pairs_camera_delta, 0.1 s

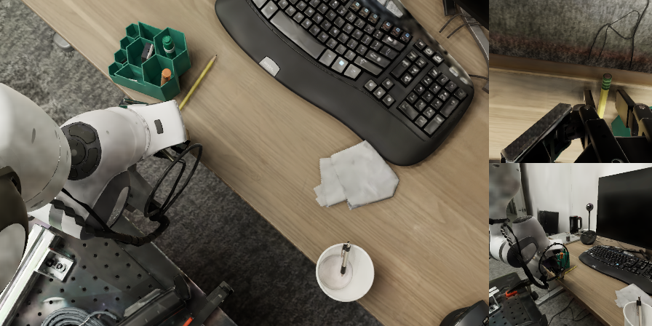R -132 -73 1070, 22 -17 96, -85 -52 10, 29. Camera 1052, 0 -18 -98

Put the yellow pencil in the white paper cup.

position x=+0 y=+0 z=+2 rotation rx=+0.1 ry=+0.0 rz=+0.0 grip=-29
